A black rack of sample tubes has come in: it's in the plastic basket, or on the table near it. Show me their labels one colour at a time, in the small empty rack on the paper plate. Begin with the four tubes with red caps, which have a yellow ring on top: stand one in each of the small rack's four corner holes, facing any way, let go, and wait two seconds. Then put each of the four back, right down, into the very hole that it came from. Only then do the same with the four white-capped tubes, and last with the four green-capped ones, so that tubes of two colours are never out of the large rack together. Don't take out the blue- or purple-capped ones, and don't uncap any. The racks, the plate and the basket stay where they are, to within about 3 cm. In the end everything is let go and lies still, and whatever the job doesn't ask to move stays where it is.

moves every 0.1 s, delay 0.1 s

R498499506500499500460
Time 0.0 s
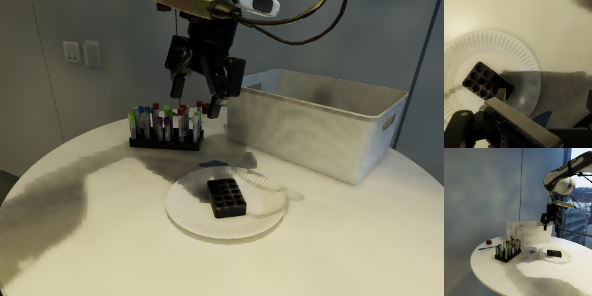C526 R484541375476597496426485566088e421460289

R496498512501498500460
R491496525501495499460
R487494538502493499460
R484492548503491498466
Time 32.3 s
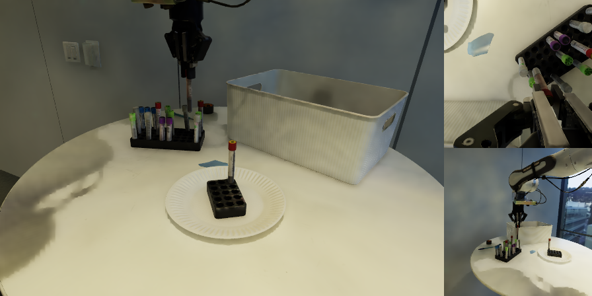C526 R478535427501600500426501568016e429463318

R515476444
R507487457
R506492457499499502490
R507495454
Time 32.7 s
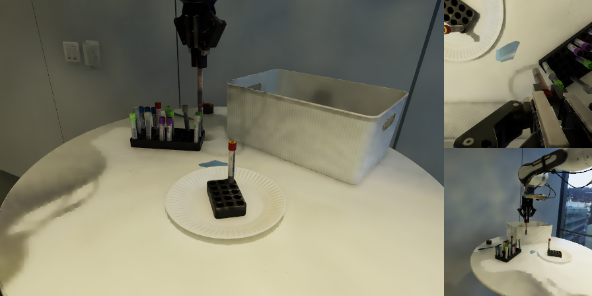C526 R485528414501600499428501569016e428461309

R510495448500499501490
R506495457
R506495456
R506497455
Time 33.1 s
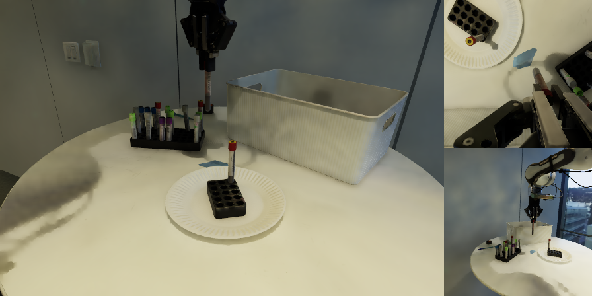C526 R490527405501600499429502570016e426460303

R510499450501499501490
R506500460
R507501459
R508502458
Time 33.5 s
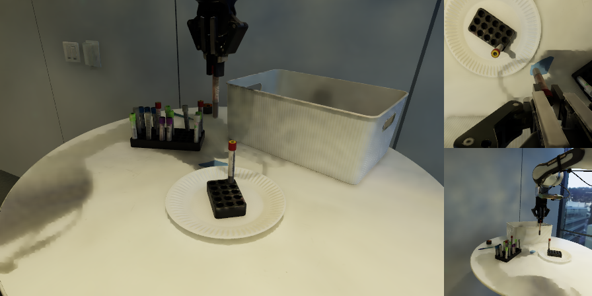C526 R494528392501600498430502571016e424460296

R512503454502499501490
R508502463
R508504462
R508506461
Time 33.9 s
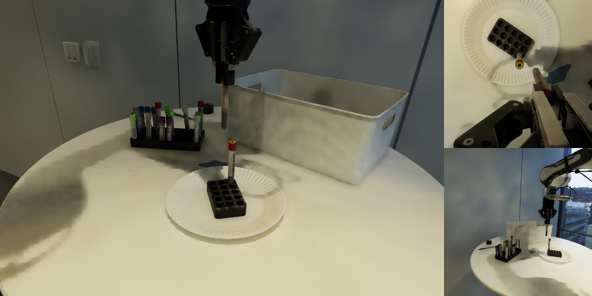C526 R499529381500600498431502572016e422460290

R511509456502498500490
R507507466
R507512466
R506517467502498501490
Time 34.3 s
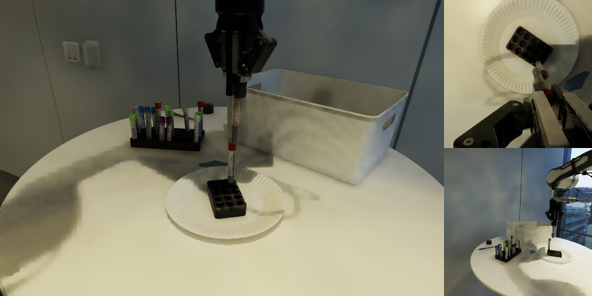C526 R503532371501600498431502573016e420461286

R508523464
R505517472
R501521480503498501490
R498521488503498500490
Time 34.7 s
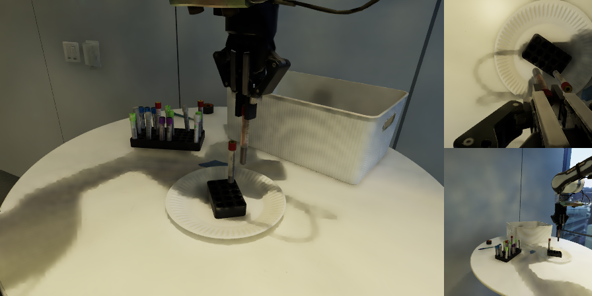C526 R507538364500600497432502573016e419461283

R497523491502498500490
R496522491
R497518492
R497511493502498500490
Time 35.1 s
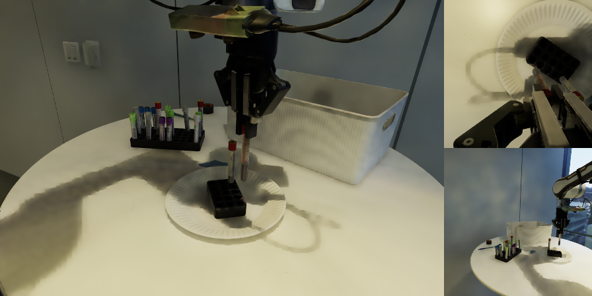C526 R507545362500600498432502573016e419461283

R498508494503498500490
R498506496503498501490
R497507496502498501490
R497507496
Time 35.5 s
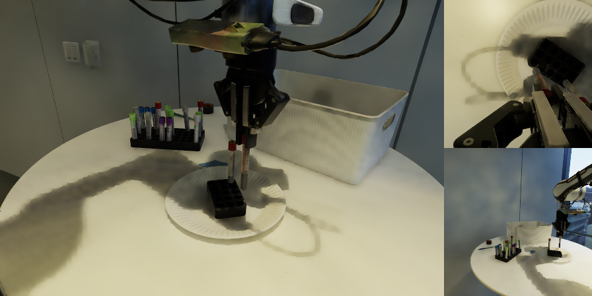C526 R507549361501600498432502573016e419461283

R497508497
R498508497
R498505497
R499502497
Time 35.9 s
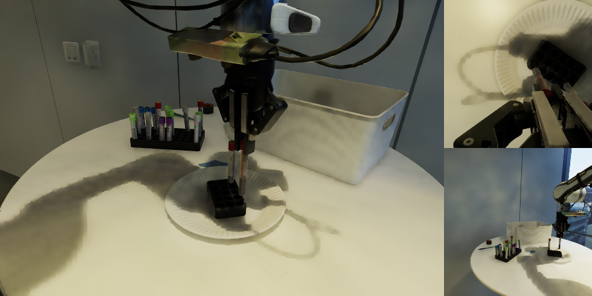C526 R506552361501600498431502573016e419461283

R500500497
R500499497
R500499497
R500499497
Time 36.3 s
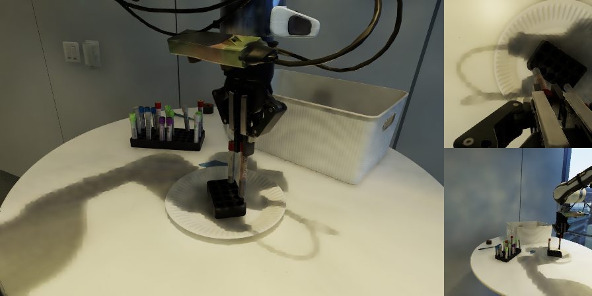C526 R506552361501600498431502573016e419461282

R499499497
R498499499
R497498500
R497498501
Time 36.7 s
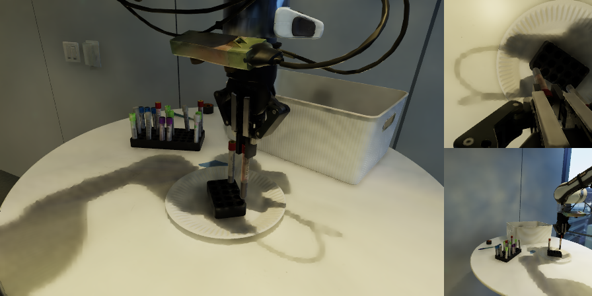C526 R507552360500600499431501572016e419461282

R497498501
R497499501
R498500501
hold
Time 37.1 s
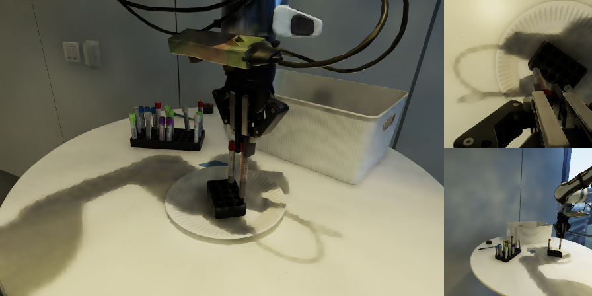C526 R506552360500600500430500572016e419461281

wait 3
R500503500
R499506499
R499507499
R499509500
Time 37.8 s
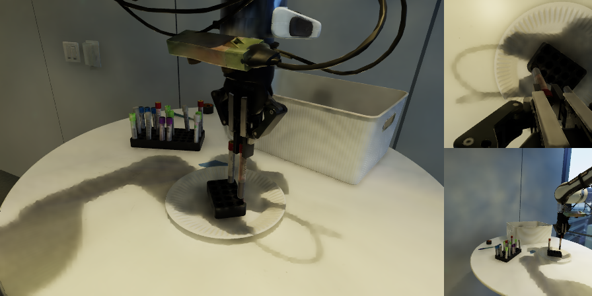C526 R506553360500600499430500571016e419462281

R500509500
R500508500
R501506500
R502503500
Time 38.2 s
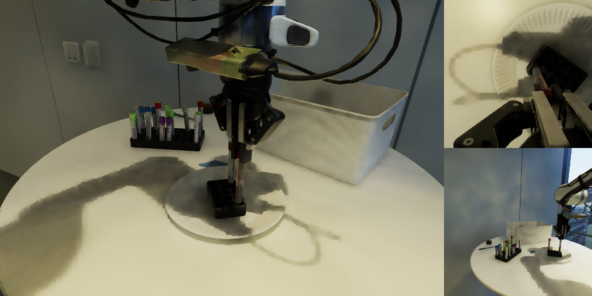C526 R505555360500600500430500571016e419462281

R502502500
R502501500
R502501500
R502501500
R502501500
R502501500
R502504500
R502507500
R501508500
R501509500
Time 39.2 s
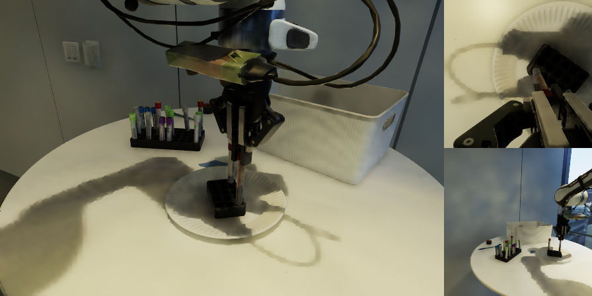C526 R505556360500600500430500571016e419461281

R501510500
R502509500
R502508499
R502507499
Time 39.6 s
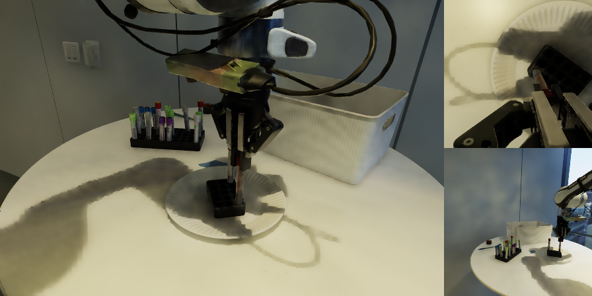C526 R505558360500600500430500571016e419461282

R502504499
R502502500
R502501500
hold
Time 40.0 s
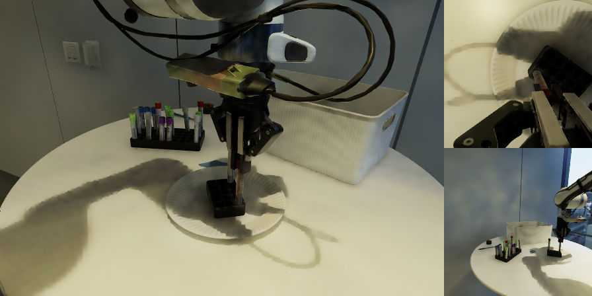C526 R505559360500600500430500571016e420461282

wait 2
R501501500500501500515
R501501500500501500515
R501500499500501500515
R501500499500500500506
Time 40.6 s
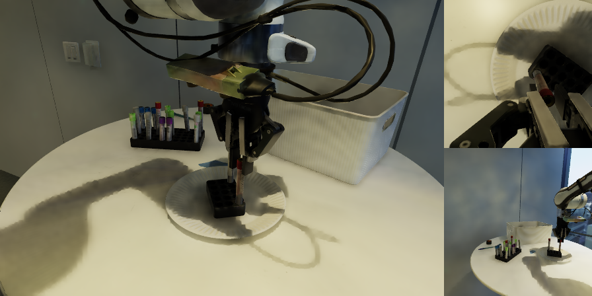C526 R505560360500600500430500572028e420461282

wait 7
R498492499499500500500
R496484498
R496477498
R494471497
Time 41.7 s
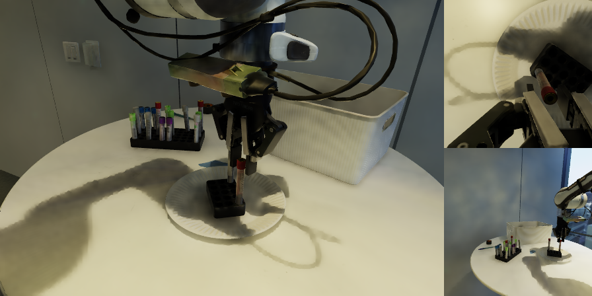C526 R506559360500600500431500572030e420461282

R491466506
R488464514498501501500
R484470528498502502500
R480477539498504502500
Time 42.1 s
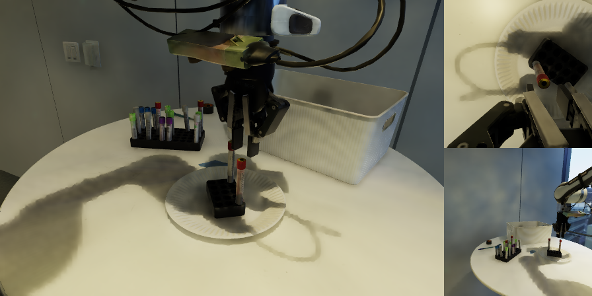C526 R507550362502600500431501572030e419461282

R478483547499504503500
R482491537498504504500
R484495538498504504500
R484497541498505504500
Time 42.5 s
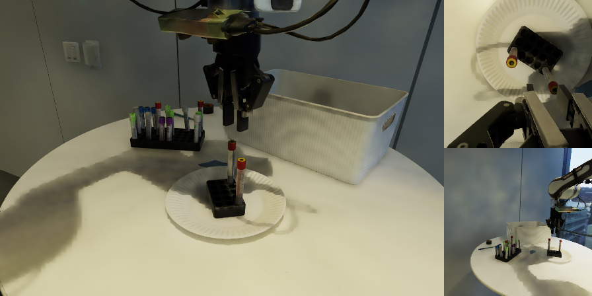C526 R503545373503600500433502574030e420461286

R482497547499506504500
R483497541498505504500
R483499543499505504500
R483500544499505504500
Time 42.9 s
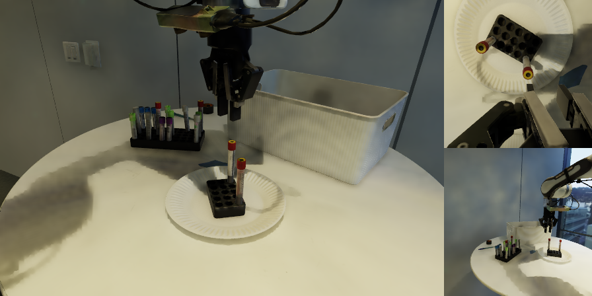C526 R500544385503600500436502577030e423460292

R482501549499506504500
R484501542499505503500
R484503544499505503500
R484504547500505503500
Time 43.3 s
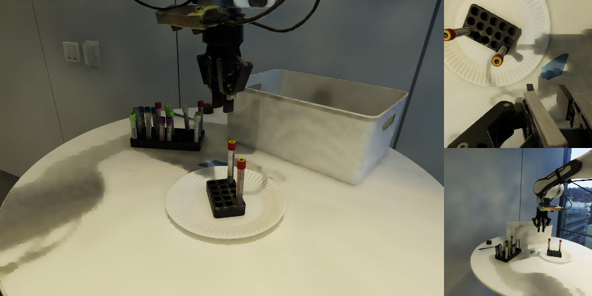C526 R497544395503600500439502579030e425460299

R483504551500506503500
R484503544500505503500
R484503547500505503500
R483503549500506503500
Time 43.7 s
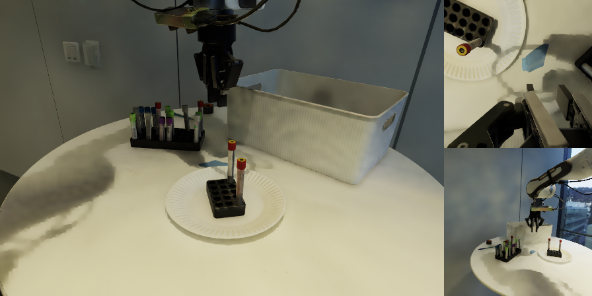C526 R495545406503600500442502581030e428461307

R482503553500506503500
R483503544500505503500
R483504545500505503500
R482504546499505504500
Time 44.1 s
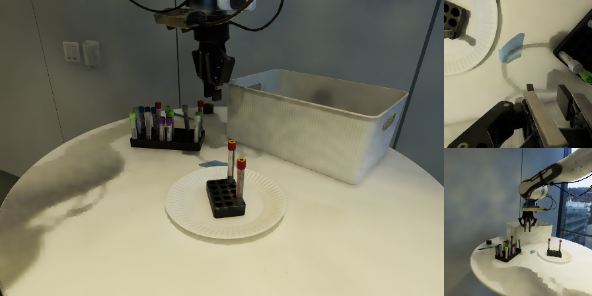C526 R492546419503600500446501584030e431463316

R480503550499506504500
R481503543499505504500
R481504540498504504500
R482505535498503504500
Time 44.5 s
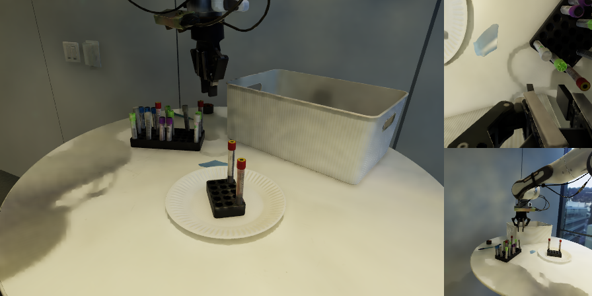C526 R490547430503600501449501586030e432465323

R483504531498503504500
R483504528498503504500
R483503524498503504500
R484502518498502504500
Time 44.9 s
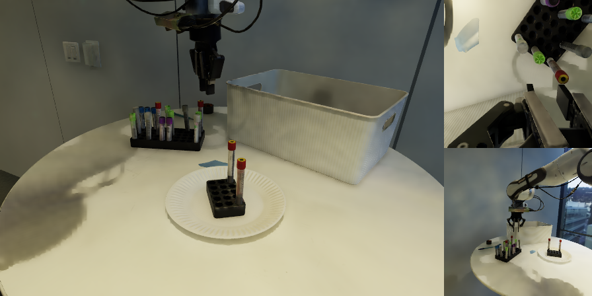C526 R488548439504600501451501587030e434468330

R485505513498502504500
R486507509498502504500
R486509506498502504500
R486510506499501504500
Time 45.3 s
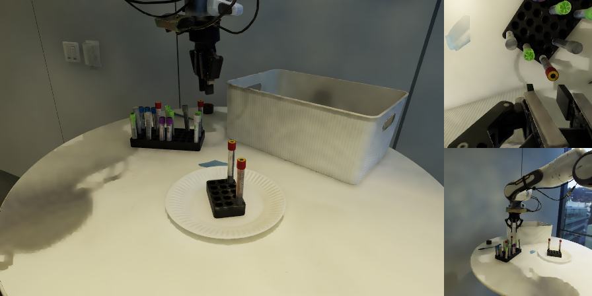C526 R488549441504600501452501588030e435469333

R485510507499501504500
R485509507499501504500
R486507507500501503500
R487504507500501503500
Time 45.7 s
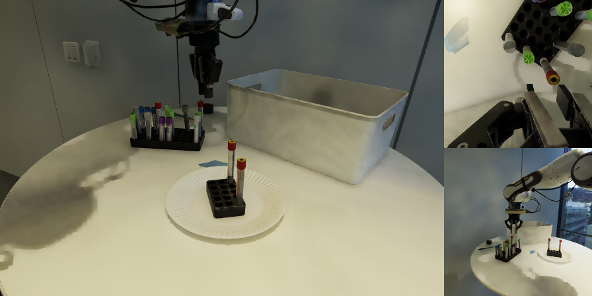C526 R487552442503600499452502588030e435469334

R487503507500501503500
R488502506500501503500
R488502506500501503500
R489502505
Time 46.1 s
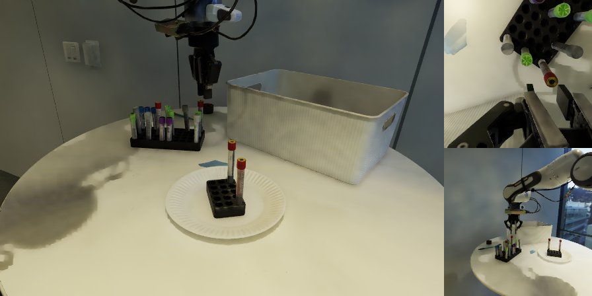C526 R486552442502600500452501588030e435470334

R493501503
R496500501
hold
R500499498
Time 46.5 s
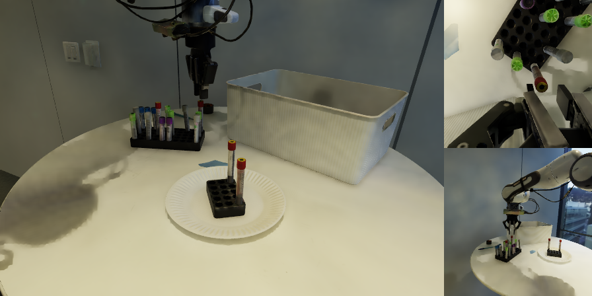C526 R484553444501600500453500588030e435470335

R500499497
R500499498
hold
hold
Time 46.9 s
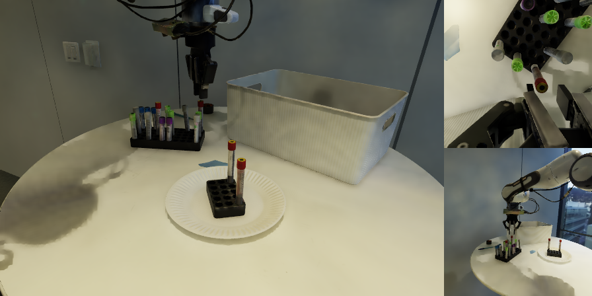C526 R484553444500600499453501588030e435470335

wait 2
R501505499
R500509500
R500516500
R500521500
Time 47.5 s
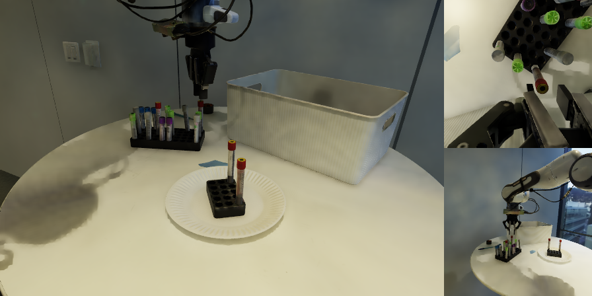C526 R484554443500600499453501588030e435470336

R500523500
R501522501
R501516501
R501509501503500499500
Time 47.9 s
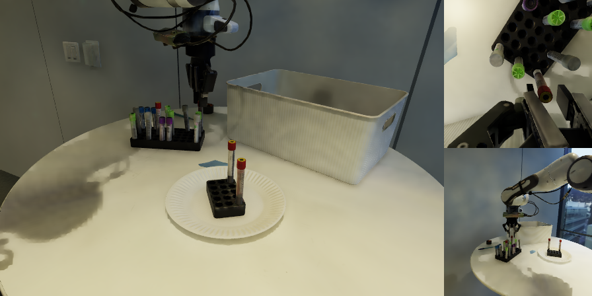C526 R484559443499600497453502588030e436471337

R501505500503500499500
R500502500503500499500
R500502500
R500502500
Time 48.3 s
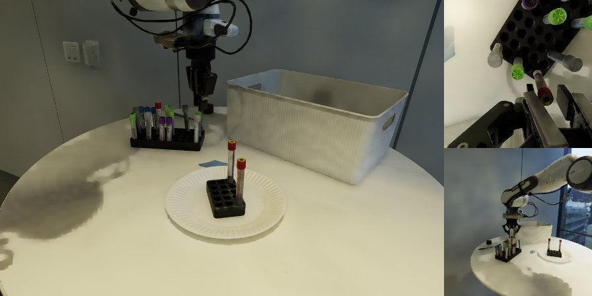C526 R484560444500600498453502588030e436471337

R500502498502500500470
R499500497502500500470
R499498496501500500473
R499497496501500500484
